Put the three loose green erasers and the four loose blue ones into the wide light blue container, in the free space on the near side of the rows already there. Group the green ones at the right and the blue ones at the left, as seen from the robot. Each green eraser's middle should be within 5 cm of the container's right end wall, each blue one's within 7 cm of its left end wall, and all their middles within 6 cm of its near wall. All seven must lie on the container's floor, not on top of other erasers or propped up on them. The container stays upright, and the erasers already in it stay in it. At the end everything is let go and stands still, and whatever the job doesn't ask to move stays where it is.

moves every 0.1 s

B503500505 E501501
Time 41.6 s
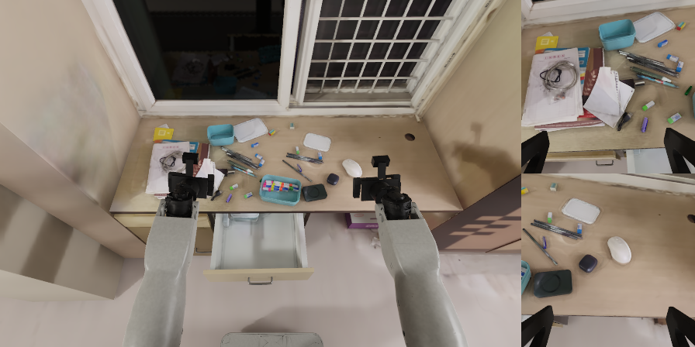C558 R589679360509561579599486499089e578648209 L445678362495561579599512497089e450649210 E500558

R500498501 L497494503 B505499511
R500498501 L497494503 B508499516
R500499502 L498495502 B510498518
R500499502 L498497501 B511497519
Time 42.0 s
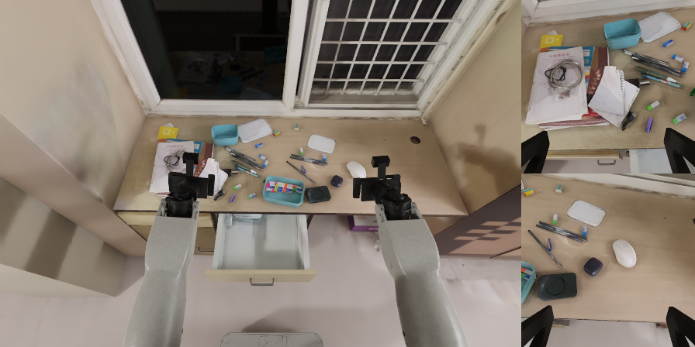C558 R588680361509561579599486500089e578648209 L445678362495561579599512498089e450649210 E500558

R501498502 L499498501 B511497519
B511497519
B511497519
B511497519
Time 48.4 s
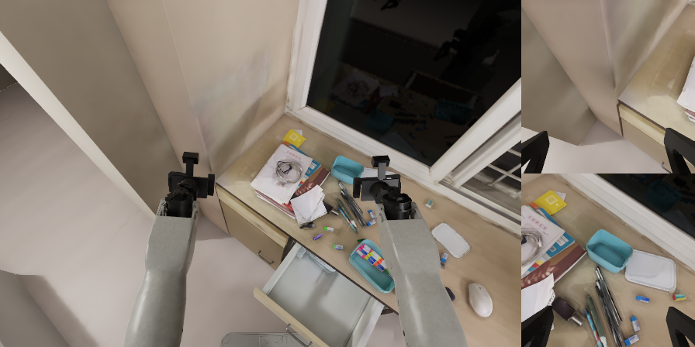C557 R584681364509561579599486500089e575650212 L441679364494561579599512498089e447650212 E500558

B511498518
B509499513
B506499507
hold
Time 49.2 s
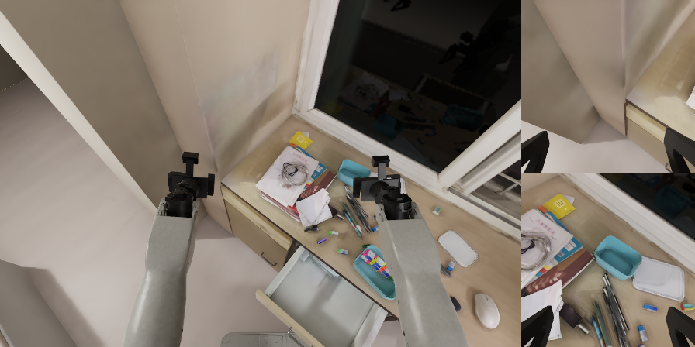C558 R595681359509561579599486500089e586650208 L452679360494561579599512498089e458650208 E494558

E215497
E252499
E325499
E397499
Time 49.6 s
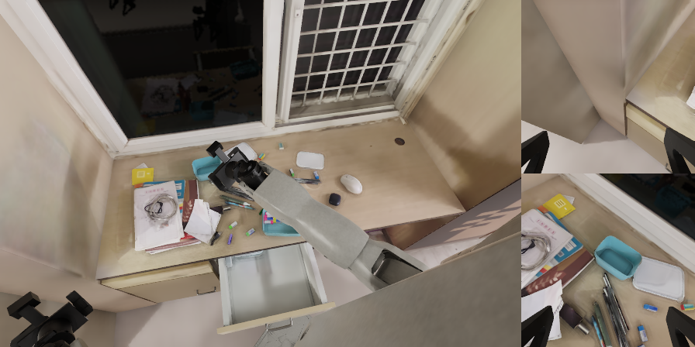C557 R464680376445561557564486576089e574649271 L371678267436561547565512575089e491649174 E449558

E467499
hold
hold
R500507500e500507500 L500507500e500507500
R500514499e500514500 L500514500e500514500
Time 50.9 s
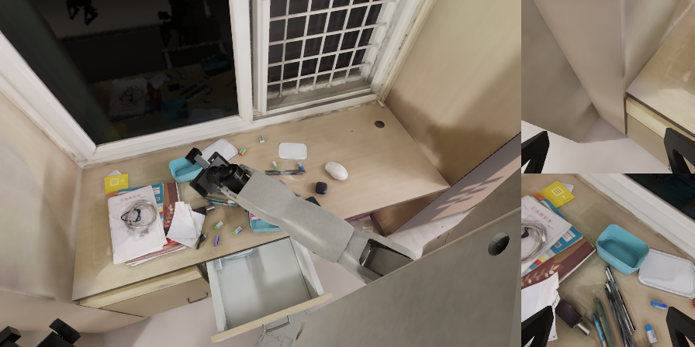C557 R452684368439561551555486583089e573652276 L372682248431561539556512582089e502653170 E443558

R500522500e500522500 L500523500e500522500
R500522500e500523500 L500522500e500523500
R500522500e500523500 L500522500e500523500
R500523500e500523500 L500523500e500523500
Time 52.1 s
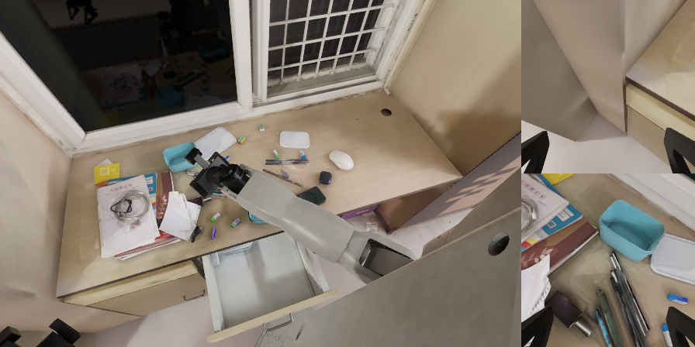C558 R450682368440561551555486582089e570650276 L370680249431561539557512581089e499650169 E443558

R500522499e500522500 L500522500e500522500
R500516499e500517500 L500517500e500517500
R500511500e500511500 L500511500e500511500
R500506500e500507500 L500505500e500507500
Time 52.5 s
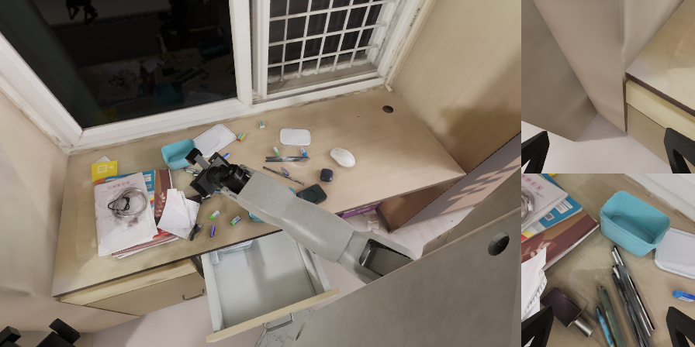C557 R451682368440561551555486582089e571650276 L370679249431560539557512581089e500650170 E443558

R500504500e500506500 L500504500e500506500
R500504500e500507500 L500505500e500507500
R500504500e500508500 L500505500e499508499
R500505500e500508500 L500506500e499507499
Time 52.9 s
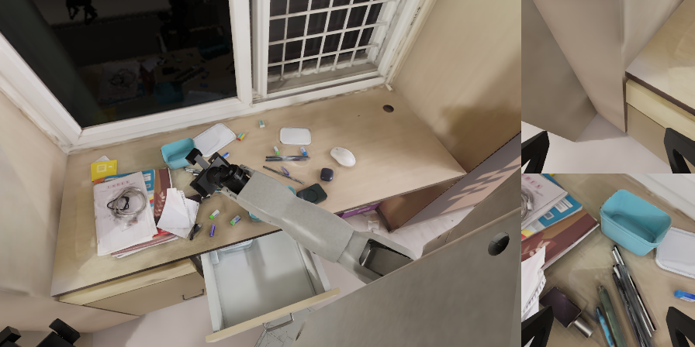C557 R451682368439561551555486582089e571650276 L370679249431560539557512582089e500650170 E443558

R500504500e500506500 L500506499e500506500
R500504500e500506500 L499504499e500506500
R500504499e500507500 L500504501e500507500
R500505499e500507500 L500505500e500507500
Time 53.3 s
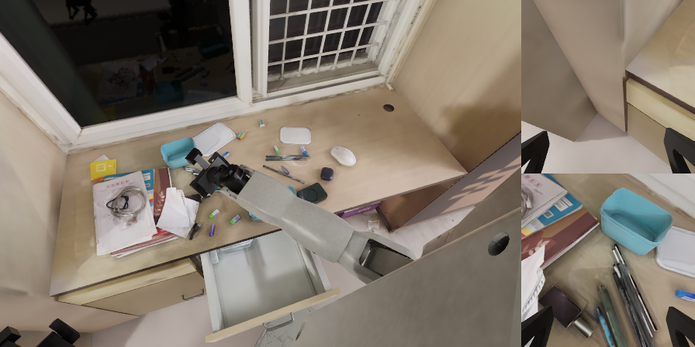C558 R449682365439561551555486582089e570650273 L369680246430560539556512582089e500651167 E443558

R500504500e500506500 L500505500e500506500
R500504500e500506500 L500504500e500506500
R500504500e500507500 L500504500e500507500
R500505499e500505500 L500505500e500505500
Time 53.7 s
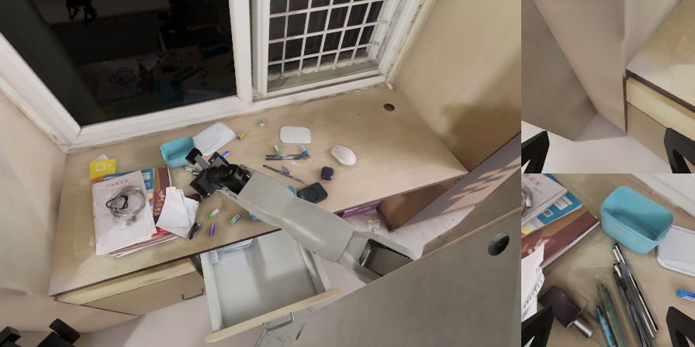C558 R449682365439561551555486582089e570650273 L369680245430560539556512582089e500651167 E443558

R500502499e500503500 L500503500e500503499
Re500503500 Le500503499
Re500502500 Le500502500
Re500502500 Le500502500
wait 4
R500502500
hold
hold
R500502500
R500502500
R499502500
hold
hold
hold
R501502501499500500460
R502502502499499499460
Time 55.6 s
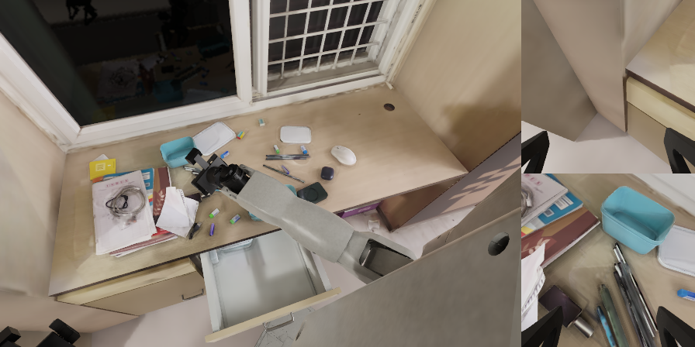C558 R449682365439562550554486583063e571650274 L369680245430560539556512582089e500651167 E443558

R508502508496498496462
R513501515494497494483
R520498527493496492500
R524497534492495490500
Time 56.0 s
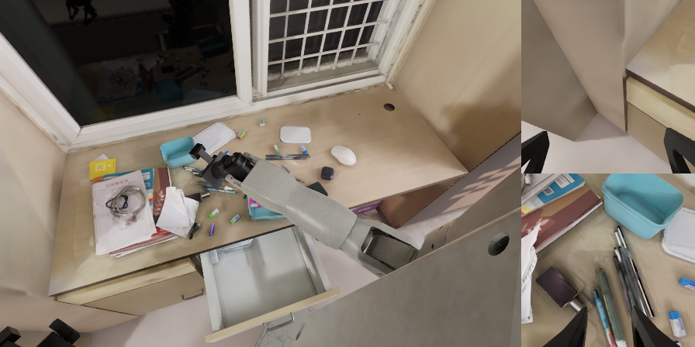C558 R455684368443573538548491587035e573649283 L369680245430560539556512582089e500651167 E443558

R526497536491494488500
R529498537491495487500
R517497525495496492500e545454598
R513501515496497493500e539459581
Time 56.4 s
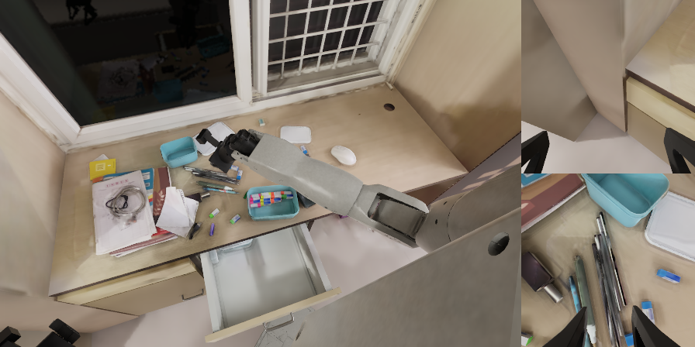C558 R460682376447579530543494590035e580642303 L369680245430560539556512582089e500651167 E443558

R523503524493495489500e538443596
R532504534491494485500e536428606
R533501537492495485500e530426601
R535503541492495485500e524425595
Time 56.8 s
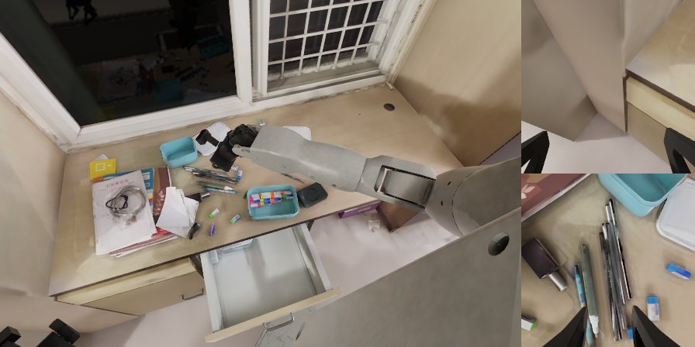C558 R461684377451584522538498593035e586632319 L369680245430560539556512582089e500651167 E443558

R538505543493495484500e518427586
R538507542493496485500e513432575
R535506539495497487500e510441561
R529505536497499490500e507451548
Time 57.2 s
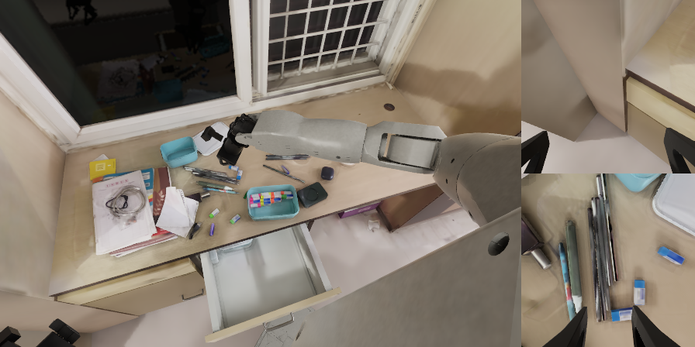C558 R468687382461591513532500595035e589619336 L369680245430560539556512582089e500651167 E443558

R521503531499500493500e503463535
R512500525501500497500e500476522
R503500515
R498502504499500501500
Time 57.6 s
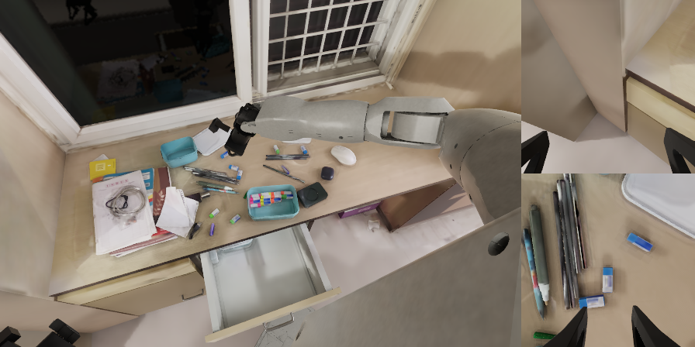C558 R473687391465593514533498595035e590609344 L369680245430560539556512582089e500651167 E443558

R499508497e497493507
R499509499e497492509
R499503503
R498495510
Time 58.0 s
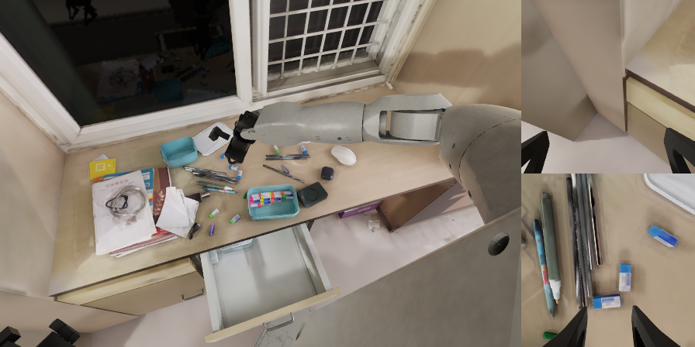C558 R473692387466593510531501595035e589608346 L369680245430560539556512582089e500651167 E443558

R498494509
R499498504
R501501501
R501502501
hold
hold
R500502500
R500502499
R500502500
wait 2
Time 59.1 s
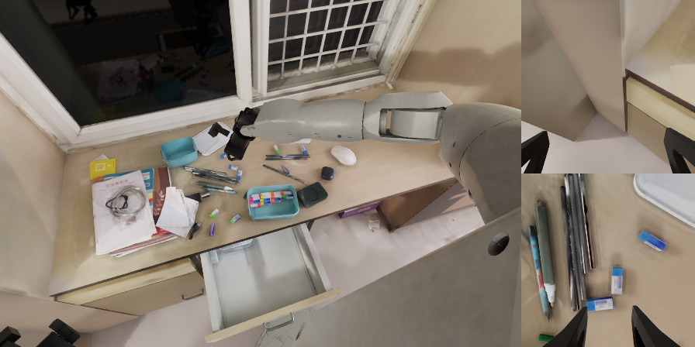C558 R473691389465593511532500595035e589607346 L369680245430560539556512582089e500651167 E443558

hold
R500502501
R500503502
R499511505
R497518507501501499500e489499505
R498522507e488499505
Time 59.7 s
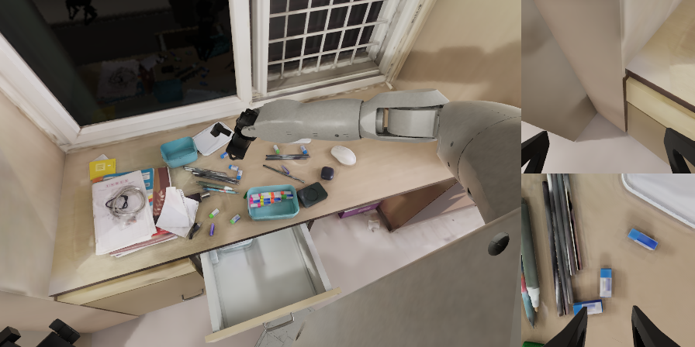C558 R474696392467593513533499594035e587607347 L369680245430560539556512582089e500651167 E443558

R495517503
R494510506
R496512504
R497511501
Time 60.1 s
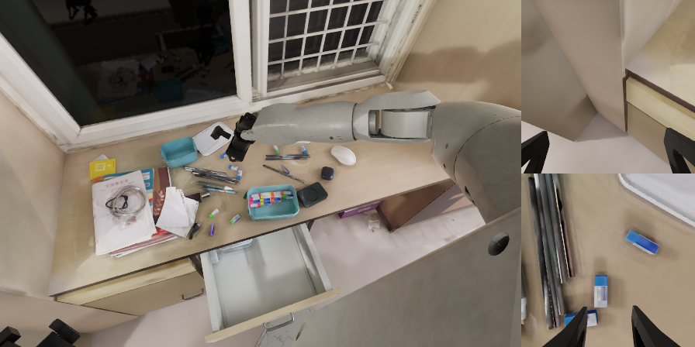C558 R473700394466593514534498594035e584608347 L369680245430560539556512582089e500651167 E443558

R498509497e496498504
R498508497e496496505
R498505501
R497503505
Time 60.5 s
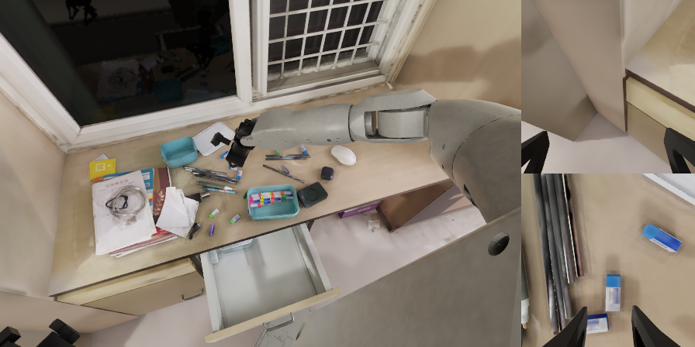C558 R473705391467593512533500594035e582608348 L369680245430560539556512582089e500651167 E443558

R498506504
R499507501
R498504499e497498503
R497502498e498498503
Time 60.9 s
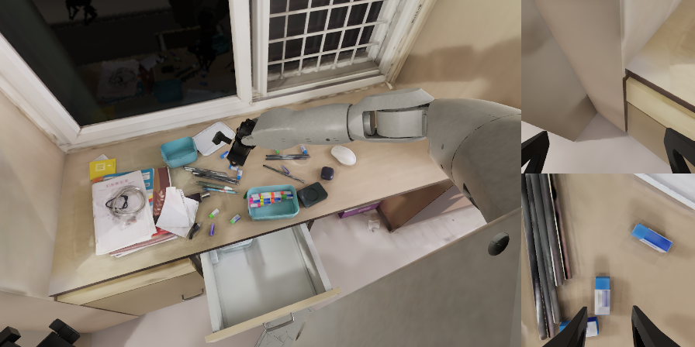C558 R474706393467593513534499594035e582607348 L369680245430560539556512582089e500651167 E443558

R497499500
R497498501
hold
R500502499
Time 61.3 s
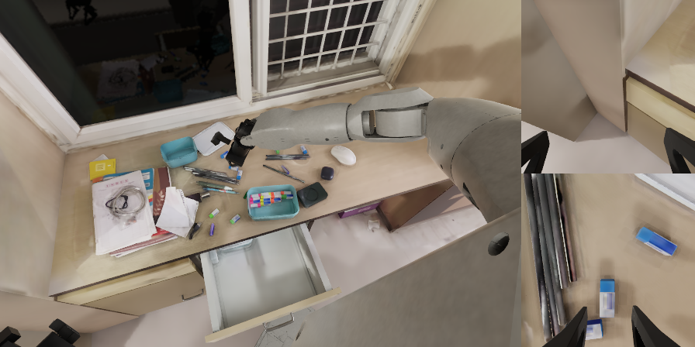C558 R472706392466593512533500594035e581607348 L369680245430560539556512582089e500651167 E443558

R500502499
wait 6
R500503500
R500506500
R500509500
R500511500499500501500
R499513499
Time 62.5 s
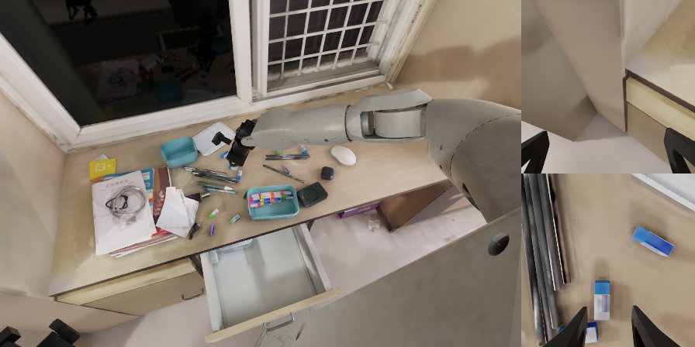C558 R473708393466593513533499594035e580608348 L369680245430560539556512582089e500651167 E443558

R499513498
R499509498e496499502
R499508498e496498503
R498506502
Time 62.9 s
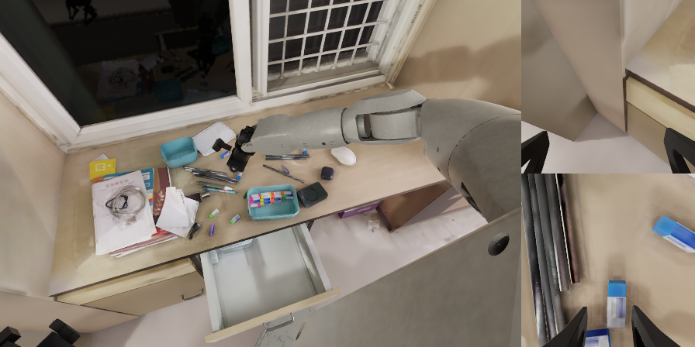C558 R473712391466593511532500595035e579608348 L369680245430560539556512582089e500651167 E443558

R498505504
R499506502
R500507500
R499506499
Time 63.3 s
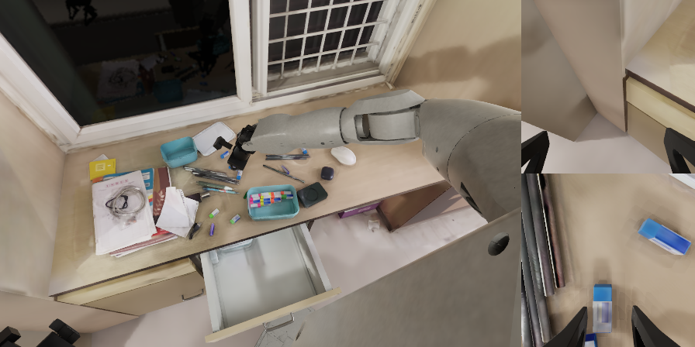C558 R473713393466593513533499594035e578608348 L369680245430560539556512582089e500651167 E443558

R498505499
R499503499
R500502500
R500502500
R500502500
R500502499
R500502500
hold
R500502500
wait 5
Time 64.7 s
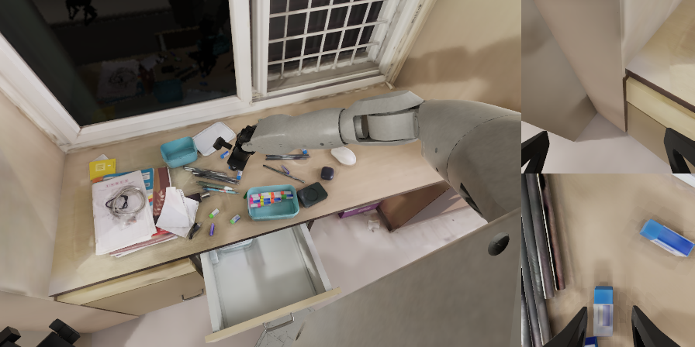C558 R473714393465593512533500594035e577609347 L369680245430560539556512582089e500651167 E443558

R499502499500499500474
R499502498501499500474
R500499499501499500488
R501497499
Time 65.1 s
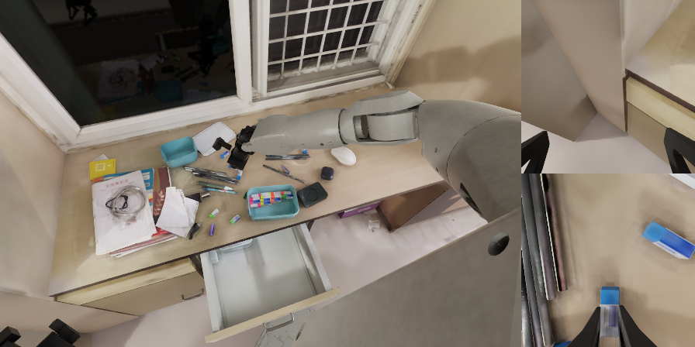C558 R472714393465593512533500595014e577609347 L369680245430560539556512582089e500651167 E443558

R502483498
R504471496
R512461486500496500505
R519457479500493500500
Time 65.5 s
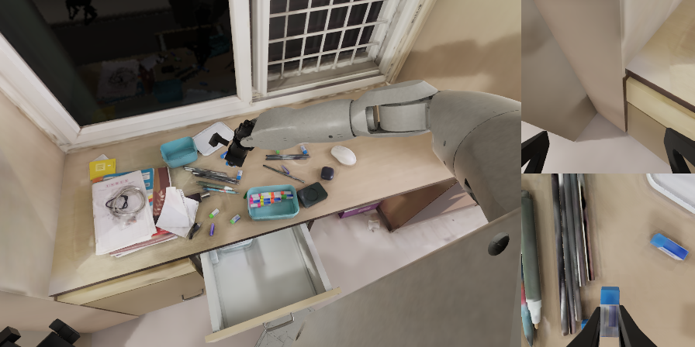C558 R472700387463592511528500596014e584603350 L369680245430560539556512582089e500651167 E443558

R525473471500492499500
R525487471500493498500
R524493470500493498500e522480506
R516498476499495499500e514485505
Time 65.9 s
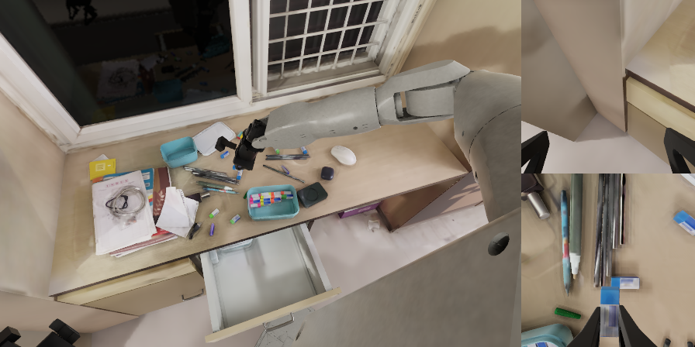C558 R479693378463593508519499598014e594594353 L369680245430560539556512582089e500651167 E443558

R514499477500494500500
R514497478501493500500
R518497470501492500500
R516502480500495499500
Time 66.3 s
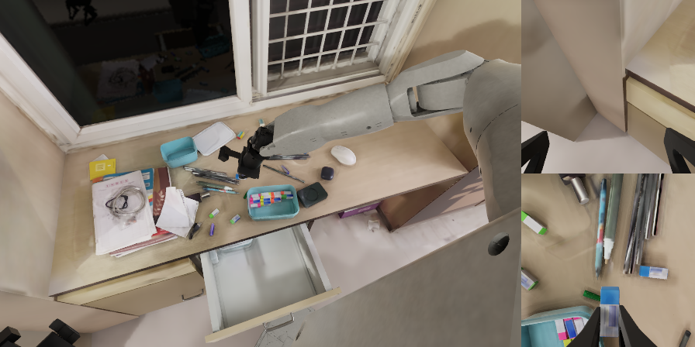C558 R484691365462592503509500600014e599589354 L369680245430560539556512582089e500651167 E443558

R519507476499494498500
R519505474500493499500
R518502466500492500500
R516503478500495499500
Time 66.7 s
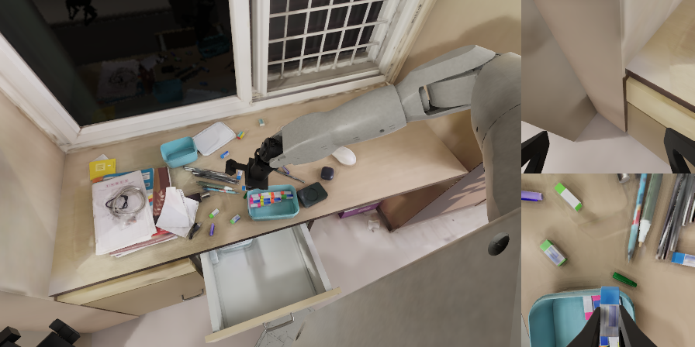C558 R489692354462593500500500600014e603587353 L369680246430560539556512582089e500651167 E443558

R514506482500496499500
R512507483500495500500
R513507483500495500500
R512508484500496499500
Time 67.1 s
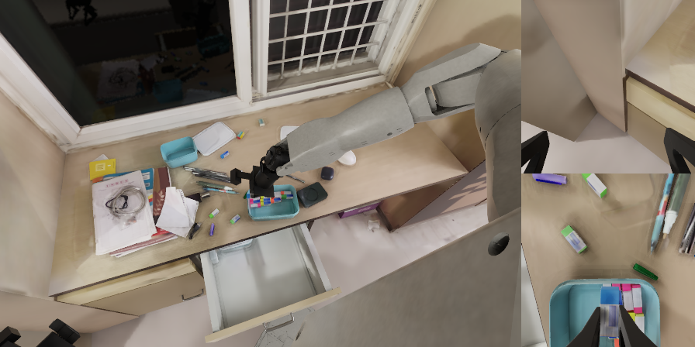C558 R493694348462593498494500600014e606585353 L369680246430560539556512582089e500651167 E443558

R509506490
R505507494
R504508495
R504510495500499500500
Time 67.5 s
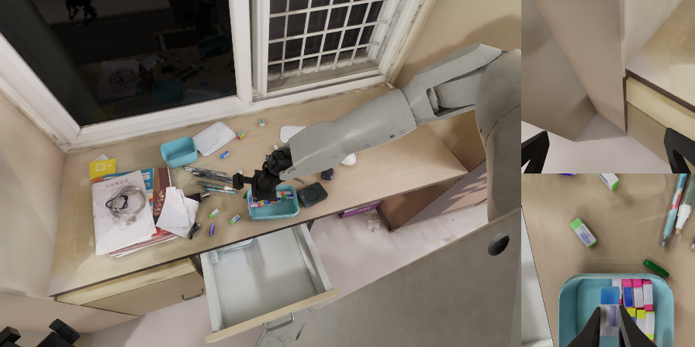C558 R494695346462593497492500600014e606585353 L369680246430560539556512582089e500651167 E443558

R506510495
R505509495
R503509497
R502510498
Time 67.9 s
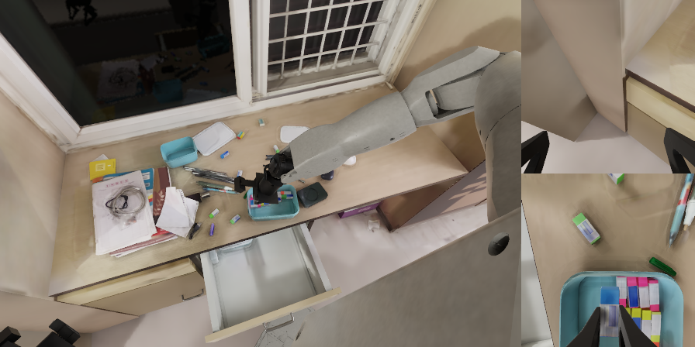C558 R495698345462593497491499600014e606586352 L369680246430560539556512582089e500651167 E443558

R502508499
R502505498
R502504498
R502503499
R502503499
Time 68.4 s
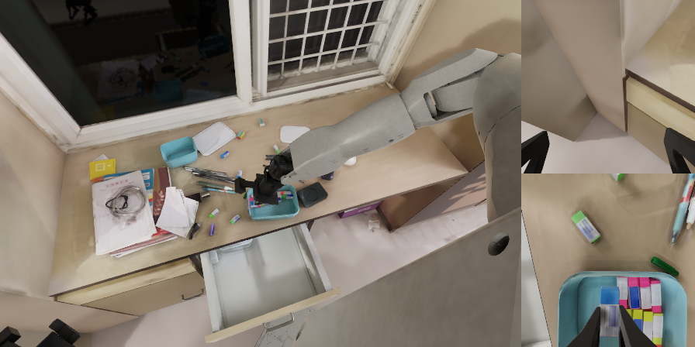C558 R496699345463593497491499600014e606587352 L369680246430560539556512582089e500651167 E443558

R501503499
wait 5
R501504500
R501507499
R501512498500499499500
R500516497
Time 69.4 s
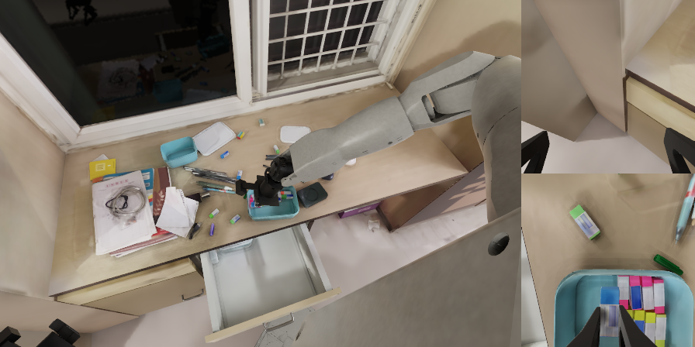C558 R496702345463593498491499600014e605589352 L369680246430560539556512582089e500651167 E443558

R500517497
R499516497
R500510498
R500509498
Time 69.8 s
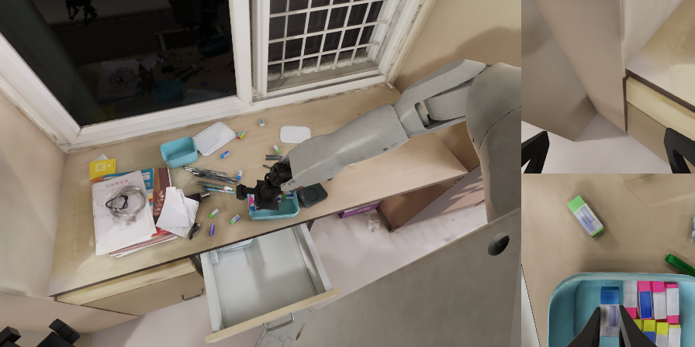C558 R497707344464593497491499600014e604592351 L369680246430560539556512582089e500651167 E443558

R500509499
R500507499
R500508498
R500508499
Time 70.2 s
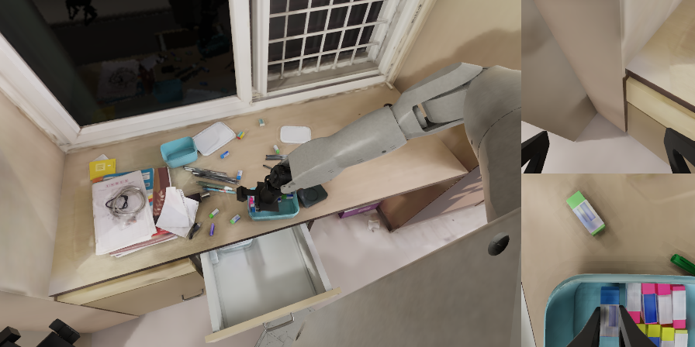C558 R497709344464593497491499600014e603593350 L369680246430560539556512582089e500651167 E443558

R499508500
R500507499
R500506499
R500505500
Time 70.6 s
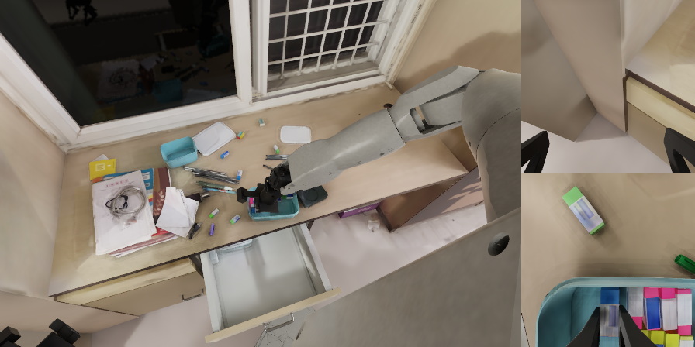C558 R497711344464593497491499600014e603595350 L369680246430560539556512582089e500651167 E443558

R499504500
R499503500
R500502499
R500502499
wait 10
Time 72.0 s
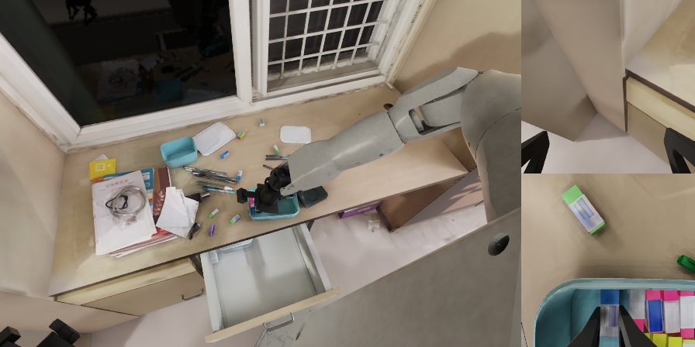C558 R497712344463593497491499600014e603595349 L369680245430560539556512582089e500651167 E443558

R500501500500499500514
R500501500500499500506
hold
R499501501
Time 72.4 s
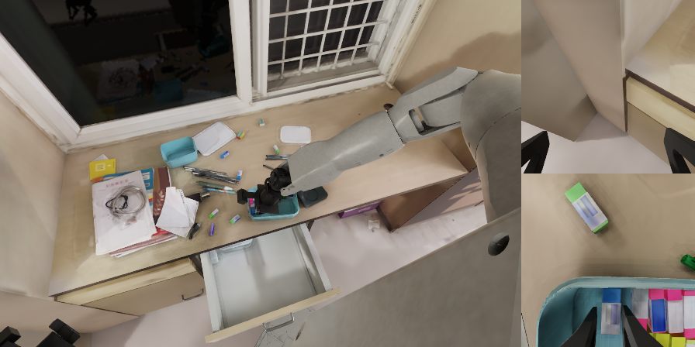C558 R497712343464593497490500599020e603595349 L369680245430560539556512582089e500651167 E443558

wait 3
R500500501
R500498500
R501495500
R502493500
R503489501
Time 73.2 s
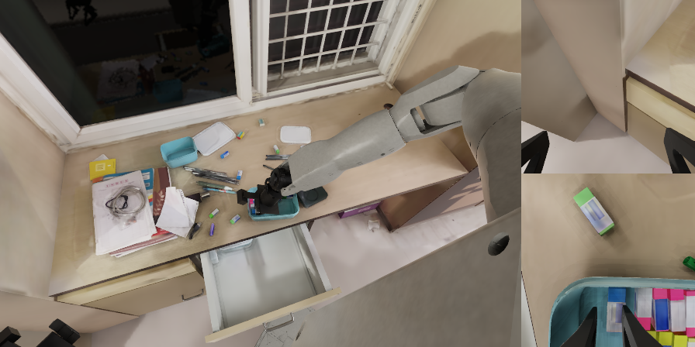C558 R497711342463593496489500599019e603594350 L369680245430560539556512582089e500651167 E443558

R505486502
R504481502
R502477503
R495475500500495498516
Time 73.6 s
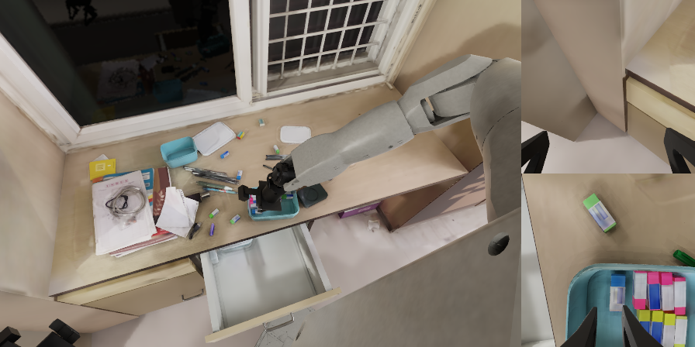C558 R499703342465593495488501599023e605589351 L369680246430560539556512582089e500651167 E443558

R490475498501490496516
R479481497502486496509
R473487494502483495500
R470494491502482495500
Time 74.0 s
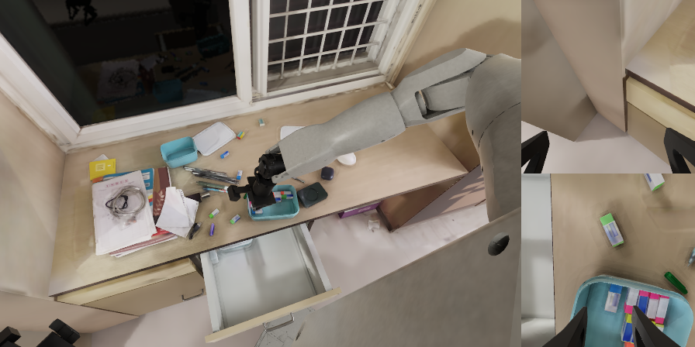C558 R494697341472596491470500595035e601588354 L369680245430560539556512582089e500651167 E443558

R470498490502482495500
R469498492503482496500
R468497493504482496500
R469502494504483496500
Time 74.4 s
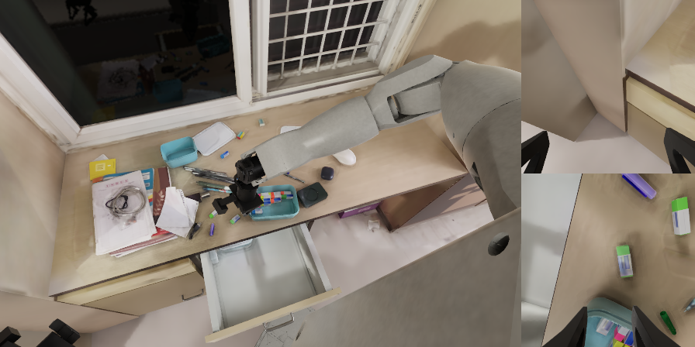C558 R485697336484598488445502584035e589593355 L369680246430560539556512582089e500651167 E443558

R471506495504485497500
R479505496503490499500
R487507497501495500500
R492510498501496500500
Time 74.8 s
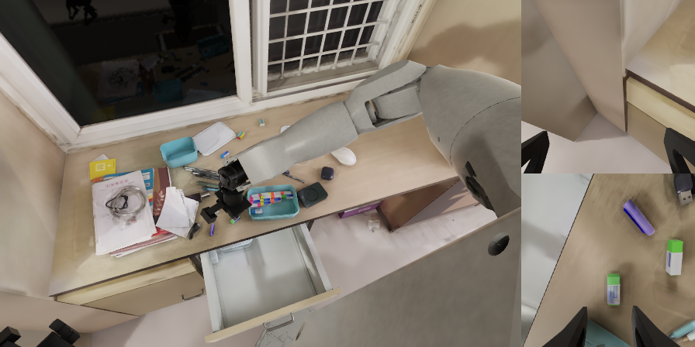C558 R476700334488599489433500574035e578596356 L369680246430560539556512582089e500651167 E443558

R497513500501497499500
R497511499501498499500
R494508499501498500500
R495504498
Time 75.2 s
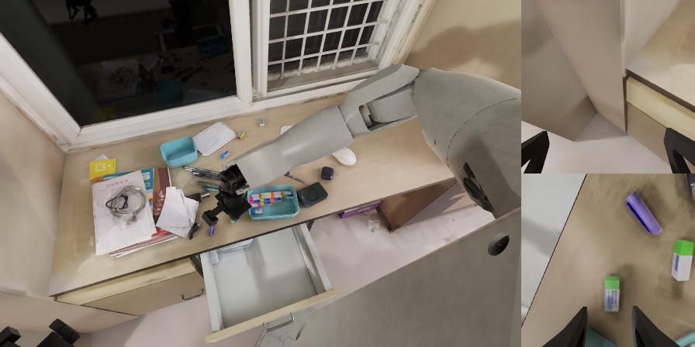C558 R476704334490599490431500572035e575598355 L369680246430560539556512582089e500651167 E443558

R497505499
R499507501
R500509501
R500507498
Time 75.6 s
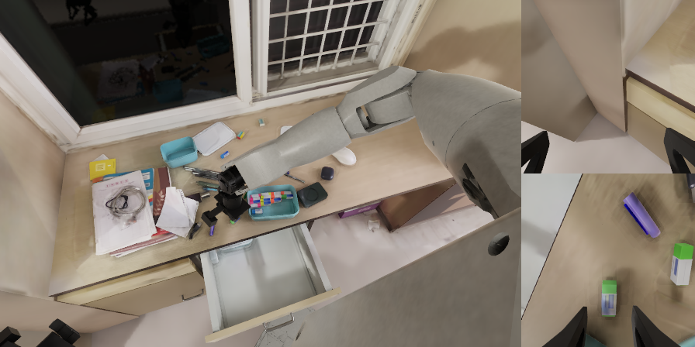C558 R475706334490599490431500572035e574598355 L369680246430560539556512582089e500651167 E443558

R499504498
R500503499e497499502
R501503499e497499502
hold
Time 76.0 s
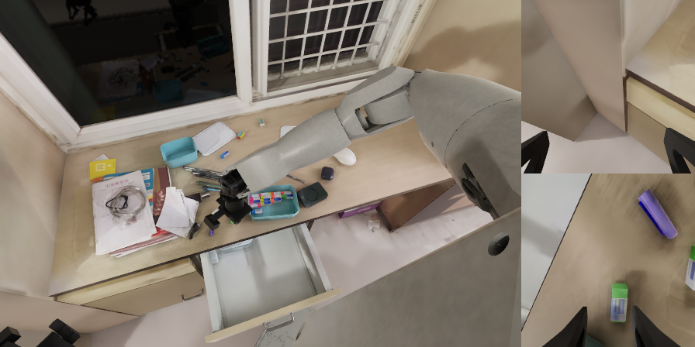C558 R477708333491599490430501571035e574598355 L369680246430560539556512582089e500651167 E443558

R497499502
R498500502
hold
hold
